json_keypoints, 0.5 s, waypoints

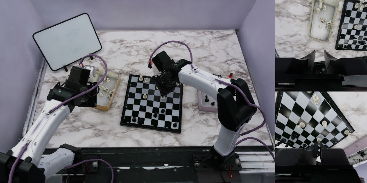R 306 -89 72, 25 17 -95, 54 -84 -1, 9. L 233 231 145, 52 -11 -85, -8 -99 8, 36. Camera -169 45 953, 48 -1 -88, -2 -100 1
{"right": {"points": [275.1, -109.6, 185.8, 297.8, -76.4, 71.8, 313.5, -100.9, 71.5]}, "left": {"points": [170.7, 244.5, 246.8, 230.2, 203.6, 147.1, 234.9, 258.9, 142.7]}}

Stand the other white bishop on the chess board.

{"right": {"points": [276.0, -109.0, 186.1, 300.3, -80.2, 71.8, 311.1, -97.1, 71.6]}, "left": {"points": [173.1, 256.8, 254.2, 223.1, 227.9, 145.3, 222.8, 284.5, 144.8]}}
